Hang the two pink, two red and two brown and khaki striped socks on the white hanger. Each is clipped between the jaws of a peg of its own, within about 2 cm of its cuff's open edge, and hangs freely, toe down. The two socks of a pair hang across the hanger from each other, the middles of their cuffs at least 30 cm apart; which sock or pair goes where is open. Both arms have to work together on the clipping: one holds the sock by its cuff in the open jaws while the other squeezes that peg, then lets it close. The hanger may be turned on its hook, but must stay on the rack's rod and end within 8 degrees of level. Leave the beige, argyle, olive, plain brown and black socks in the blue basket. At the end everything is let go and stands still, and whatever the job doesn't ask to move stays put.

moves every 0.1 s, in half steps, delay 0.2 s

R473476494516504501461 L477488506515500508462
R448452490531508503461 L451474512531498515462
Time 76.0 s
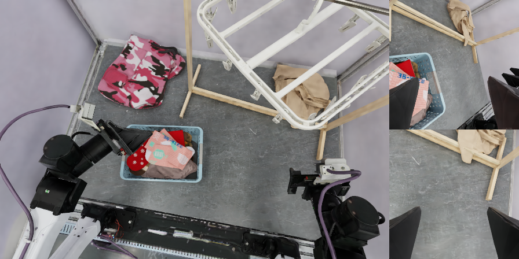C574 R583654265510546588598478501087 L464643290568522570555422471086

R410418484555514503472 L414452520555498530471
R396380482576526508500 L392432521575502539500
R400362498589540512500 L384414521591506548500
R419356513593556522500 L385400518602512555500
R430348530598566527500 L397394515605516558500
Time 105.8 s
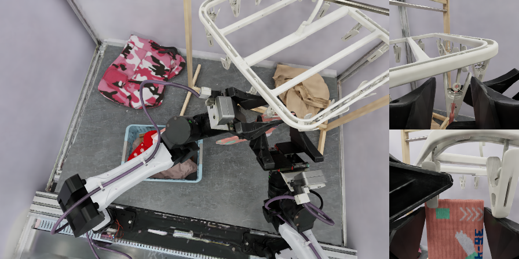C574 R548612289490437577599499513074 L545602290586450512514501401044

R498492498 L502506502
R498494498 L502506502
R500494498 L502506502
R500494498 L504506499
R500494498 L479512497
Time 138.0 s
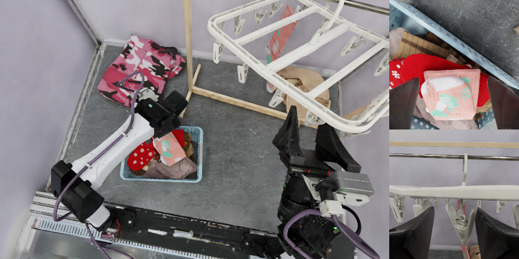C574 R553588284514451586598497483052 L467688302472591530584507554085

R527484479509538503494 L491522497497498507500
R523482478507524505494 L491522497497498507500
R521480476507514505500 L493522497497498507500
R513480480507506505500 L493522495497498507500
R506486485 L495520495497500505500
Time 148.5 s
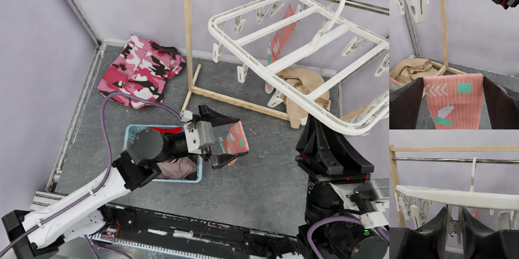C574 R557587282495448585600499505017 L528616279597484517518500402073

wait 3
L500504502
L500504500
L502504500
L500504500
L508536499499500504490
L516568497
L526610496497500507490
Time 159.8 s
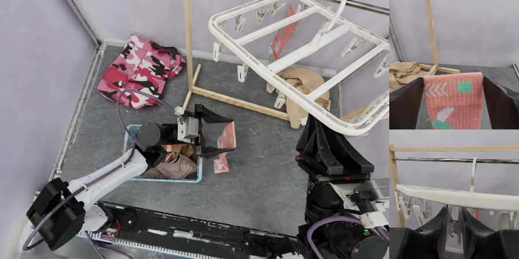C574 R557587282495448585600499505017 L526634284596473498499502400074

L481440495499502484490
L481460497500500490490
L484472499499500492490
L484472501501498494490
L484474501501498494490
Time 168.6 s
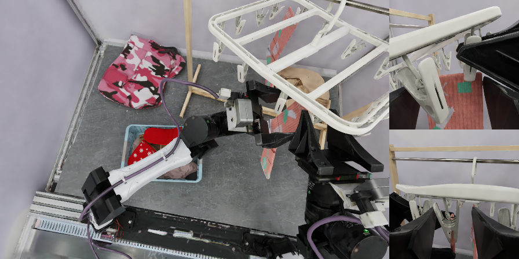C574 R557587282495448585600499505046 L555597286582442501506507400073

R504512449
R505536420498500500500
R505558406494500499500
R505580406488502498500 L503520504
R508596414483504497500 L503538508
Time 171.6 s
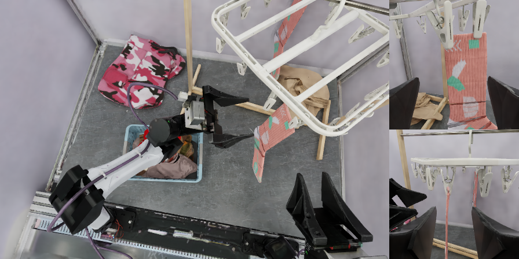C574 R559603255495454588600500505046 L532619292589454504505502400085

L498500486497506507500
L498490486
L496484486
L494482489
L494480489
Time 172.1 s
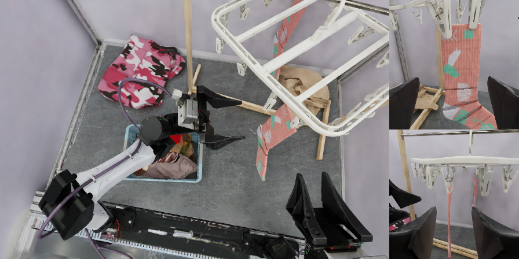C574 R558603255495454588600500506046 L529621291591459502502499400085

L494480489
L495484493
L499492496
hold
hold
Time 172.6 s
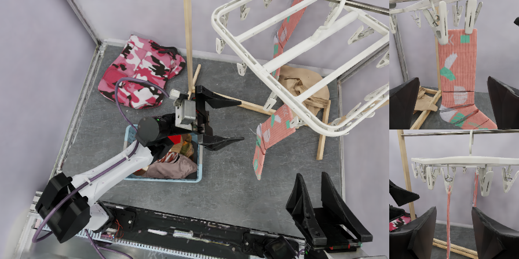C574 R558603255495454588600500506046 L528619289591459501501500400085

hold
hold
hold
hold
hold
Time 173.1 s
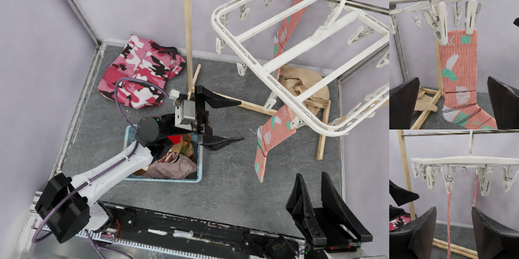C574 R558603255495454588600500506046 L528619289591459501501500400085

hold
hold
hold
hold
hold
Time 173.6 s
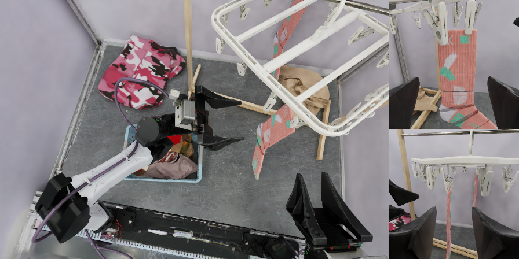C574 R558603255495454588600500506046 L528619289591459501501500400085

hold
hold
hold
hold
hold
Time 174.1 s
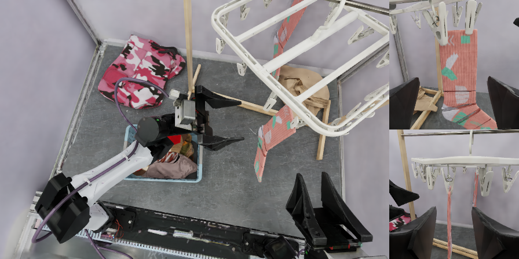C574 R558603255495454588600500506046 L528619289591459501501500400085

hold
hold
hold
hold
hold
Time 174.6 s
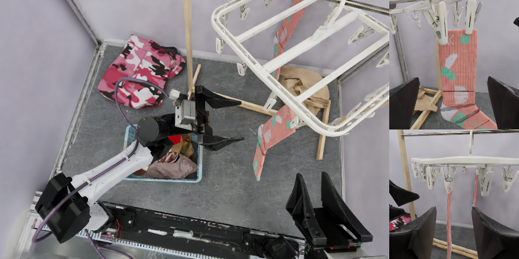C574 R558603255495454588600500506046 L528619289591459501501500400085

hold
hold
L468498503500492502462
L436500506499486504462
L388502508497474507472
L346494511497464509500
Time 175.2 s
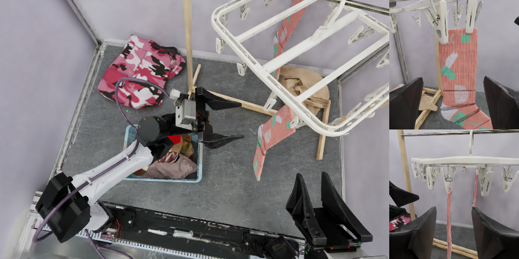C574 R558603255495454588600500506046 L528620290591459502502499400062

R527504514498490498500 L325486510501458508500
R555506528496480499500 L326492512500456510500
R593512548491460497500 L331510517496456513500
R576514557486422500500 L337530520490458516500
R560520573482390499500 L341540519487460518500
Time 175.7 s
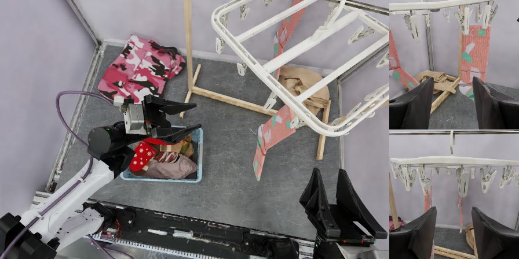C574 R571603258505453588600498493046 L498616292590462523525499403048

R592530580477386496500 L342544513487464518500
R590534556474402492500 L345542509485468519500
R563520526477416485500 L347544506485470519500
R534496497488438476500 L351546504482472517500
R511488480496460472500 L352548501480474515500
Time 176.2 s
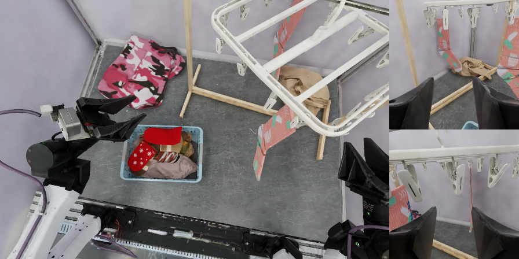C574 R590608275480459589596511526046 L463615298579468552555501416048

R475490474500474478500 L358546499480476511500
R455482475503484483500 L364542498482478511500
R467476483506492489500 L396534494485486508500
R481478493505496495500 L424526494489492506500
R488480498 L468514491495502505500
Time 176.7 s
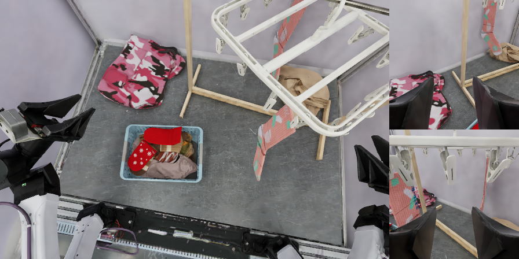C574 R595610274459467585589504545046 L430619301564479574576500435048

R494482501 L494504489499506504500
R498486500 L506498489501506506500
R500490502 L507496491503504504500
R500494502 L505498493
R503496504 L503500493
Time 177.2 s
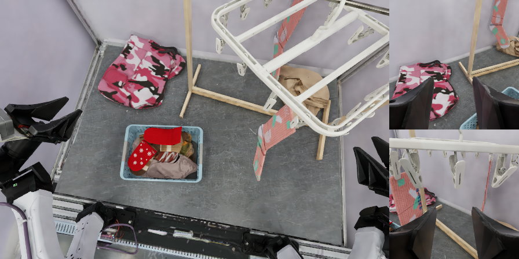C574 R593608272457467584589501546046 L423622301562483576577499436048

R503498504 L503500493
R505496503 L501500496
R504496501 L501500496
R504498501
hold
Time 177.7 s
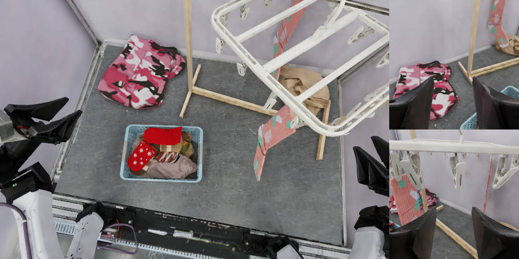C574 R593608273457467584589502546046 L423621301563483575576500436048

L500504500
L498506502
L498506502
L498506502
R495496519502496500516 L498506502
R490492538502494500516 L498506502
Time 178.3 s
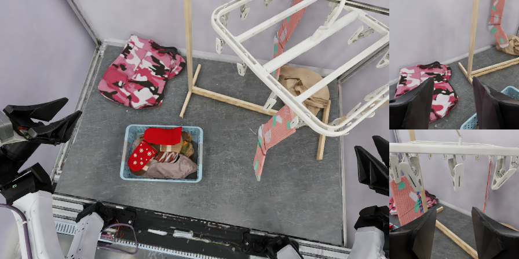C574 R593607273458466584589503546046 L423620300564482575576501436048

R485488557504494499512 L498506502
R486492567502496502500 L498504502
R491498570
R491500572500502502500
R491502572
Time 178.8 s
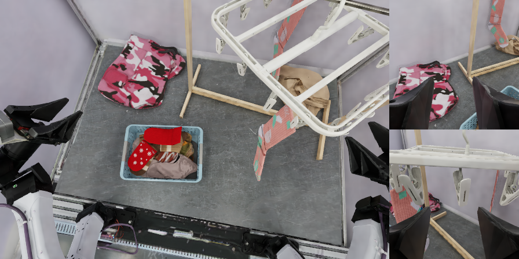C574 R588604280452464580586500551061 L423621300564483575576500436048

R489502571
R488504565
R487504561498506498500
R495506541498506498460
R498508525498504498460
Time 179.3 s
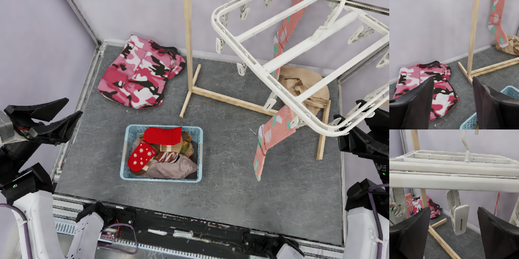C574 R583603291452463579585501552061 L423621300564483575576500436048

R504510512498504498465
R503508506500502498492
R498506502500500498495
R496504501
R477504496506508501500
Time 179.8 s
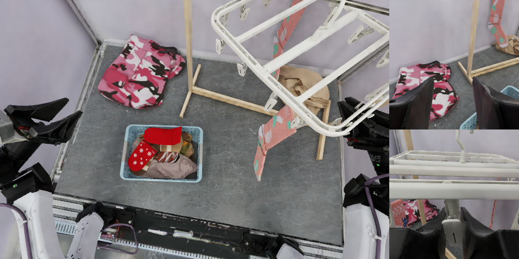C574 R583603295454463581587502550016 L423621300563483575576500436048

R460502488512516502500
R445502483515522504500
R444498481514528502500
R454498489512532500500
R463508498506536501500
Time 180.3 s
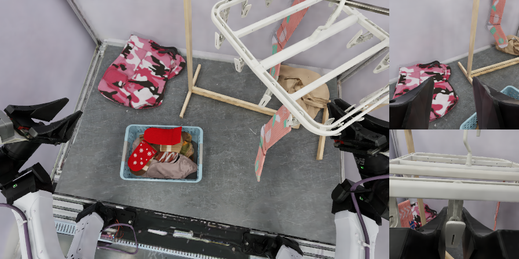C574 R575603294459459581589502546016 L423621300563483575576500436048

R471518507502536502500
R474524512498538502500
R476524516496536501500
R476524516496536499500
R478522516495536497500
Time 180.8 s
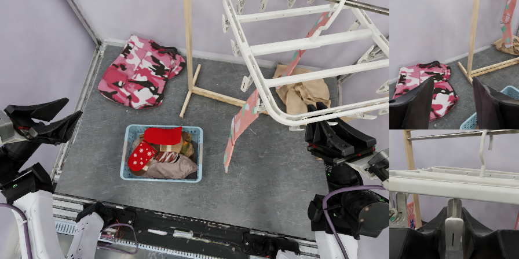C574 R563600292472452583595500532016 L423621300563483575576500436048

R478520514495536497500
R474518516497536496500
R473514519499536496500
R471512523499536496500
R471504523502534498500
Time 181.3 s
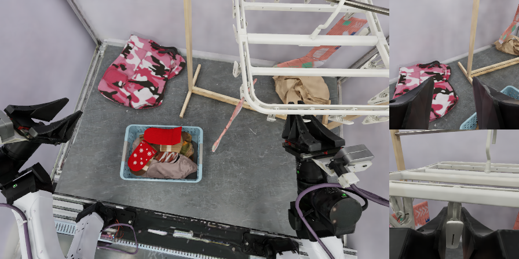C574 R554602294487455588599501516016 L423621300563483575576500436048

R471488523508536499500
R469472523514538500500
R464466528516540499500
R460470531514542500500
R465472536514544502500
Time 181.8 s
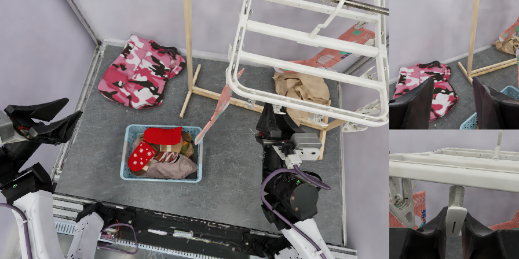C574 R544608300502460592600498497016 L423621300563483575576500436048

R468472538514544502500
R474474541514542502500
R476476542514540502500
R480478542514538502500
R483480543512536502500
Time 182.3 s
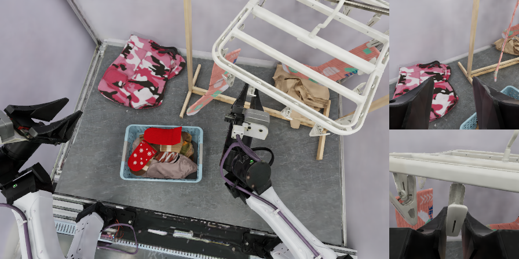C574 R533608311524459588596496471016 L423621300563483575576500436048

R485484543510532500500
R484486541510530498500
R488488538510526496500
R488492538508524497500
R490494538507520495500
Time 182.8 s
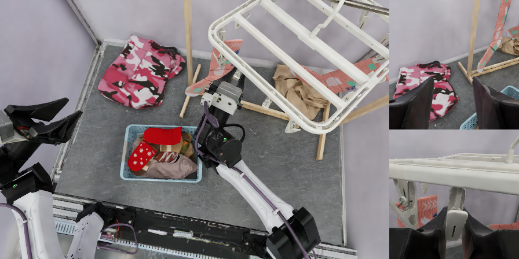C574 R529607321545457579587499450016 L423621300563483575577500436048

R490494538505520493500
R492496538505518491500
R494498537505518491500
R496500527502512489500
R498498514502506489500
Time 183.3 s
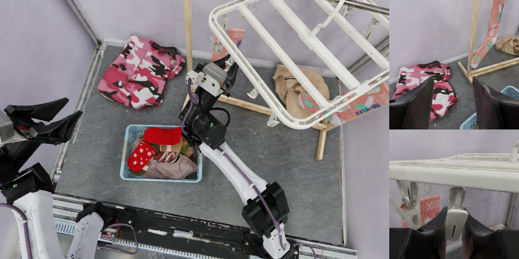C574 R527608329556457571579501438016 L423621300563483575577500436048

R501496506502502489512
R503488504505500491512
R501488504507498491509
R501488504507498491500
R501488504507498491500
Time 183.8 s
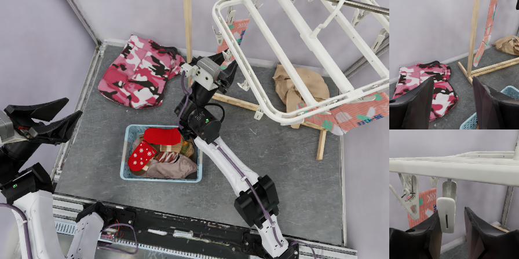C574 R526609331559458569576499435027 L423621300563483575577500436048

R499488504507498491500
R484500486501488496500 L531496491
R470516466494480501500 L562492482502498500500
R458526442489470506500 L612486468506496497500
R456506416494462515500 L645482456508492499500
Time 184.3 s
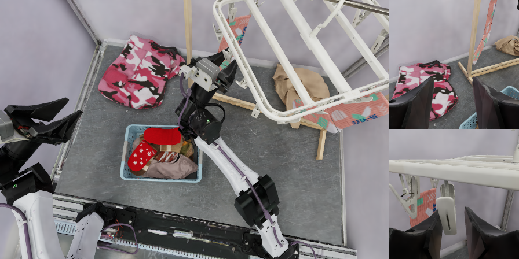C574 R526610331556456570577496436027 L424621300563483576577499436048

R456488377499450520521 L650492460506486497500
R465490356502440522521 L636504474499476496500
R483498341501438518515 L622508491498468498500
R494500337505440517500 L616508502498460500500
R510500338505448515500 L611490498504456501500
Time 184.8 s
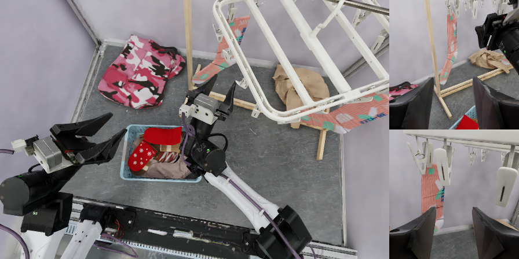C574 R520616310534463586591491460048 L462615285570474567569500428048

R523504340504454512500 L609472497512454496500
R551506352501458508500 L608444493518456489500
R577506364501460506500 L607418487523458480500
R608508389501462506500 L610402478524464474500
R619516410498462502500 L615396469524470470500
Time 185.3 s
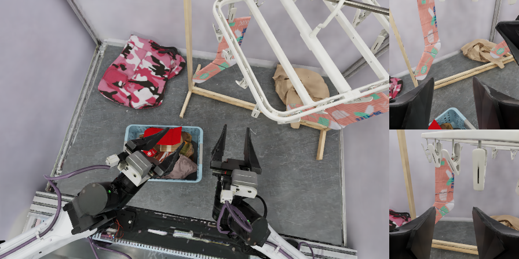C574 R527615281512461591599497486048 L492624281565484574575505435048

R614530441493462497500 L618394463521476466500
R602548465486462490500 L625402460519482469500
R573564486480458487500 L627412455516486471500
R547580505471450486500 L627420455516488473500
R500574510471448497500 L577432465513492478500
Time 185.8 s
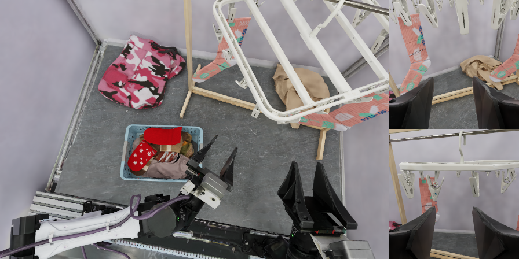C574 R561606260505449586600503496048 L522618275554474580584507446048

R461558510476446504500 L531444477509496480500
R440540506483452509500 L492452487508498485500
R449524500491466508500 L484444490505502483500
R478514500495484509500 L490448487506504485500
R490510502497492509500 L494450487506506487500
